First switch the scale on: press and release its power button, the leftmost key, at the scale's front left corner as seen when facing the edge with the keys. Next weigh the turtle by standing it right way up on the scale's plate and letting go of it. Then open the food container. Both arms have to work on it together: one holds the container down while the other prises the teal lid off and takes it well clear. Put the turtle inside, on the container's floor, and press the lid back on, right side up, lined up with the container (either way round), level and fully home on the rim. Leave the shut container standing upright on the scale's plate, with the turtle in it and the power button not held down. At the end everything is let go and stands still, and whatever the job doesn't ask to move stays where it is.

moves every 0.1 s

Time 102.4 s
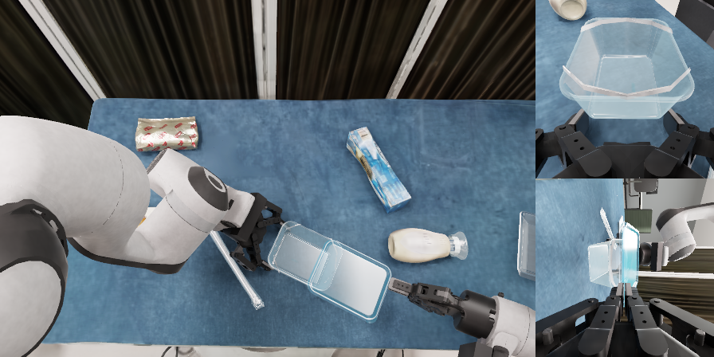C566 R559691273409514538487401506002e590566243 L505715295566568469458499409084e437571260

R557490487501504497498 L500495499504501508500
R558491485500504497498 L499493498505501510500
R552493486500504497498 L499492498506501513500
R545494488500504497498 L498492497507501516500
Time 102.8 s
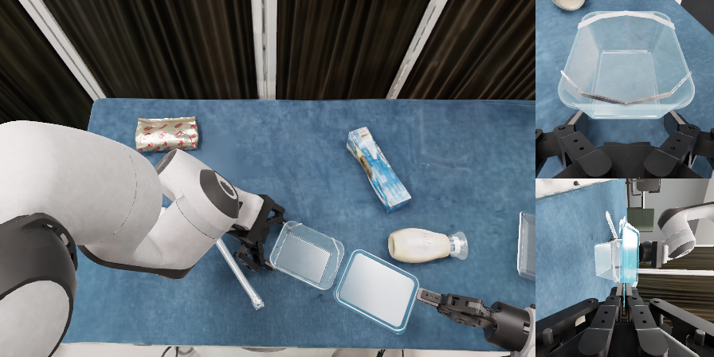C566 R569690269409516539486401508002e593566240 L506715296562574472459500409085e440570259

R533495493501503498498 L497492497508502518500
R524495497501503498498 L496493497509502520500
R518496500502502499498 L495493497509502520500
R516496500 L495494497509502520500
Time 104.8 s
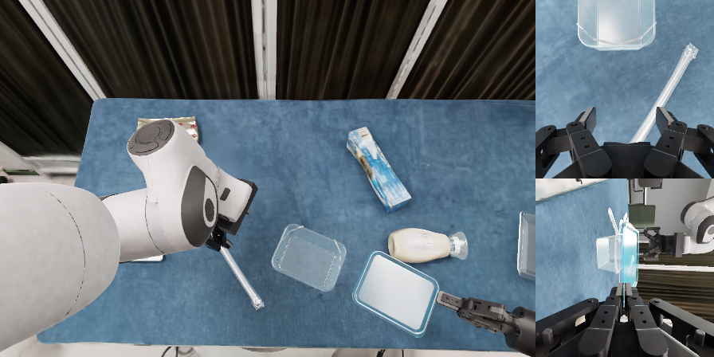C566 R577689267410517541485401507002e595566237 L482697303526596489458501409068e441554233

L451488501502503508500
L460489500501502506500
L459488499502502506500
L456488499502502507500
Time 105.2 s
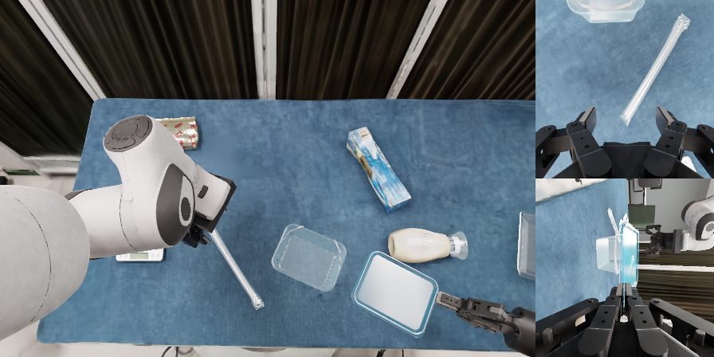C566 R577689267410517541485401508002e595566237 L469696305520598491456501410068e438552230

L450488499502502508500
L459489499502501506500
L458489498502501506500
L456489498502502507500
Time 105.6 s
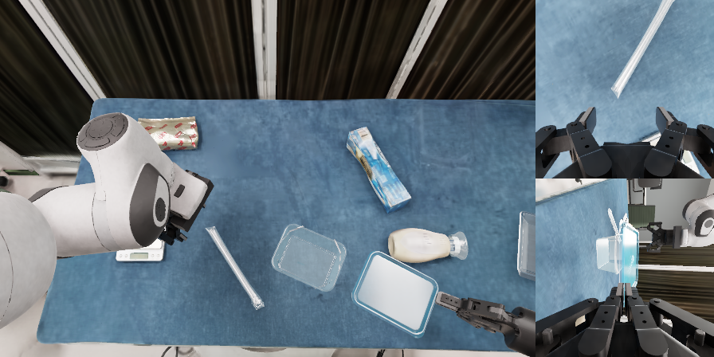C566 R577689267410517541485401508002e595566237 L458694306515599493456500410068e435551228

L450488499503503508500
L459489499502502506500
L458489499502501506500
L457489498503502507500
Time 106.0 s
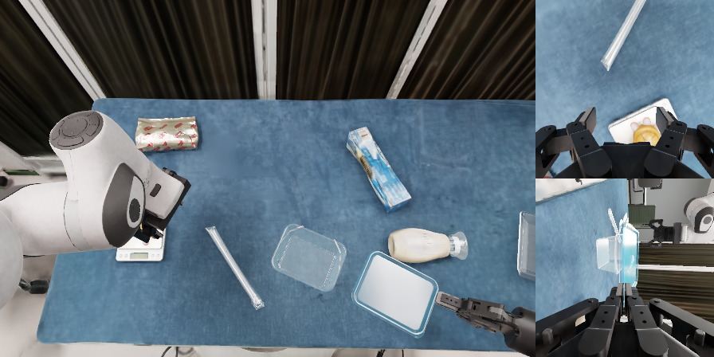C566 R577689267410517541485401508002e595566237 L446693307509599495455500411068e433550226

L455489498503502508500
L461490498503502507500
L467495498503501506500
L472499497502501505500
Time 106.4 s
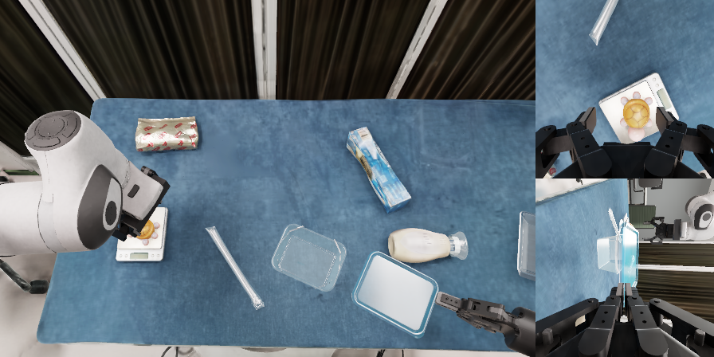C566 R577689267410517541485401508002e595566237 L436691308504600497454500411068e431550224

L476502497502501504500
L478503497502501504500
L481503498501502504500
L485505498501502503500
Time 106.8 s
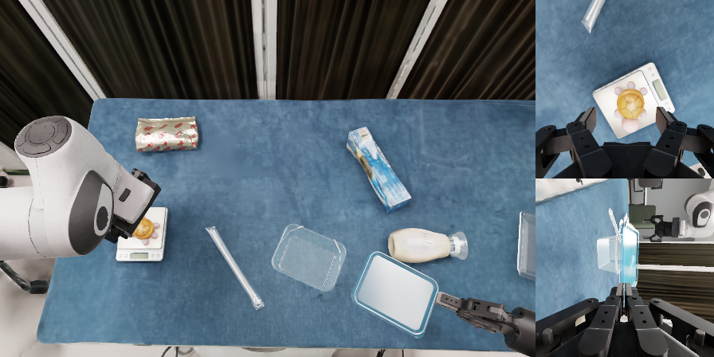C566 R577689267410517541485401508002e595566237 L432692307503600499454500411068e430550224

L489507499501502503500
L491509500500502503500
L492512500500502503500
L492512500500502502500
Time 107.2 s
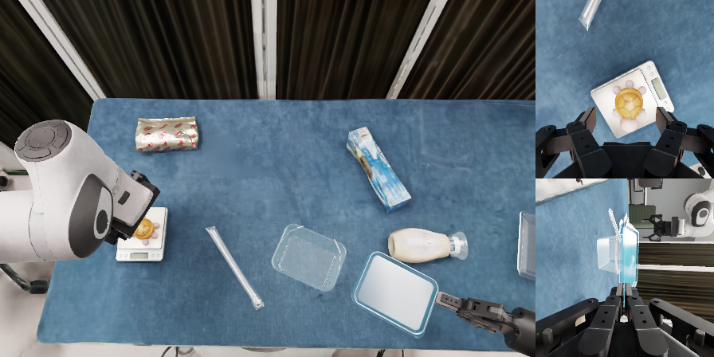C566 R577689267410517541485401508002e595566237 L431694307502600499454500411068e430550225

L492510501
L493508500
L493505501
L493503501
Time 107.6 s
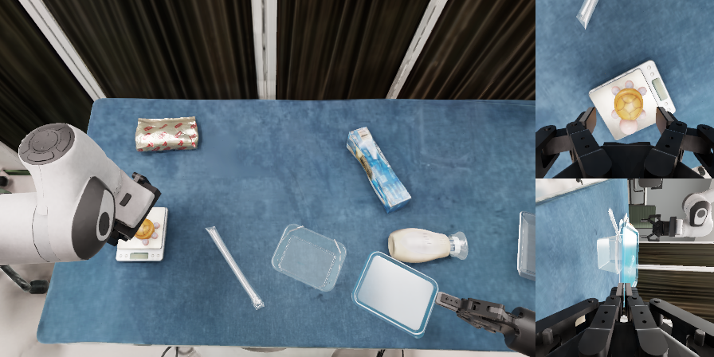C566 R577689267410517541485401508002e595566237 L431695307502600499454500411068e430550226

L493503501
L493503501
L494503501
L495503500
L498502500
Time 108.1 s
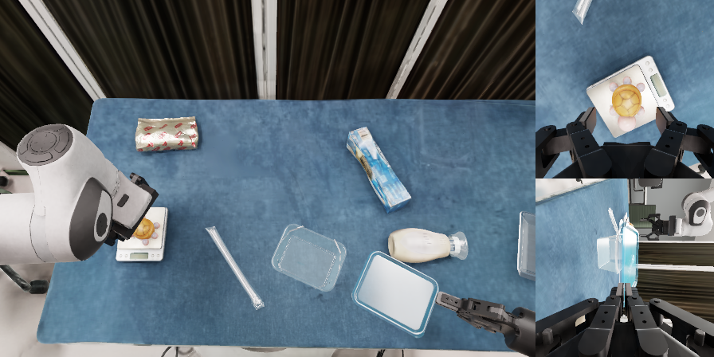C566 R577689267411517541485401508002e595566237 L429696307501600499453500411068e430550227

hold
hold
L501499501
L501499501
L501499501
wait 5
L501509500
L501518498500499500500
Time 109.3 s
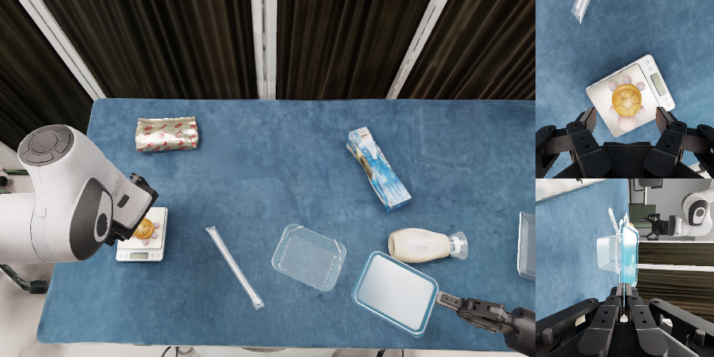C566 R577689267411517541485401508002e595566237 L429696307500600500453500412068e430551227

L502527497
L501532496
L502532496
L501529496
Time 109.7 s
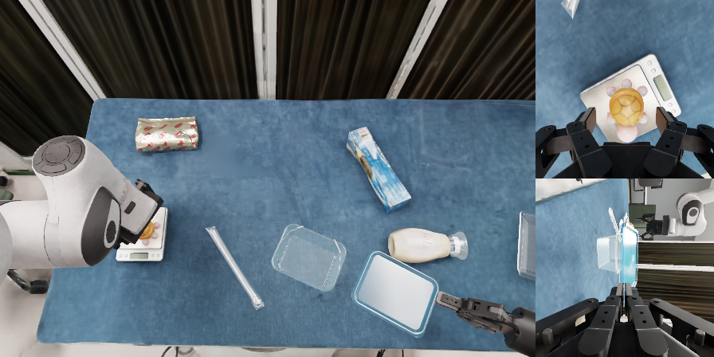C566 R577689267411517541485401508002e595566237 L429704307500600500452500412068e431553234

L502520498
L502511499
L502504501500498499460
L502501502500498499460
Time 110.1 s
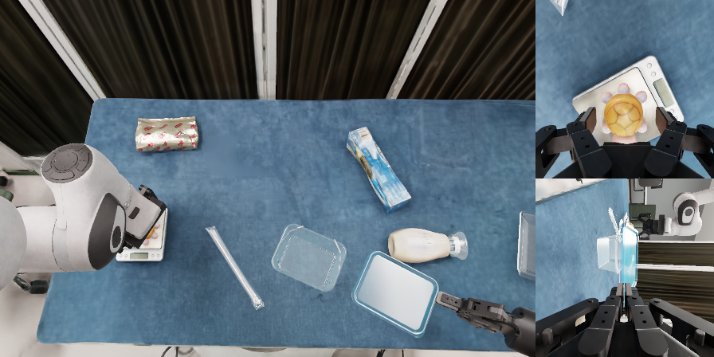C566 R577689267411517541485401508002e595566237 L429708306499600499452499412060e431555238

L502500502500498499460
L502500501500498499460
L502501500500498499460
L501501500500499499460
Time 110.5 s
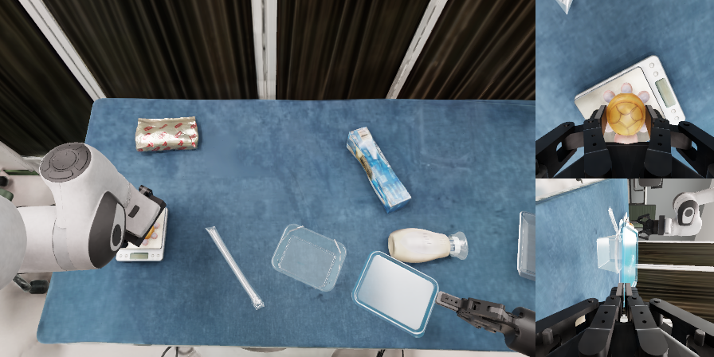C566 R577689267411517541485401507002e595566237 L429708306500600500454500411042e431555238

L501501500500500500460
hold
hold
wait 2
L501488500
